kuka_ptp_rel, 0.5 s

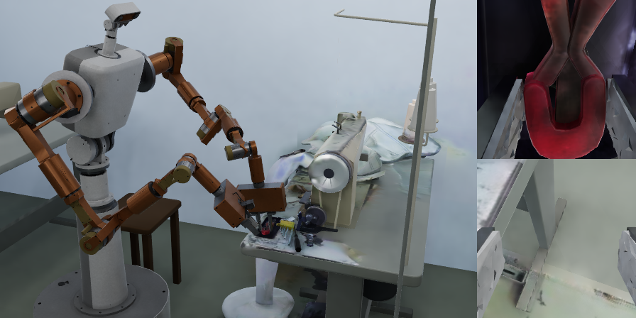R joints 141 -92 -77 -98 8 89 -11, 594 -234 111, 63 22 -74, 33 -94 0, 39. L joints -2 116 -34 -21 -43 81 -154, 573 -50 20, 15 4 -99, 98 9 16, 26. Camera 1044 -1617 858, -32 88 -34, 94 34 0

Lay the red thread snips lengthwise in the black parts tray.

R: GRIP(39.6)
L: PTP_REL {A1 0.90, A2 -0.13, A3 1.28, A4 0.15, A5 -0.60, A6 -1.12, A7 -0.24}
L: GRIP(12.7)
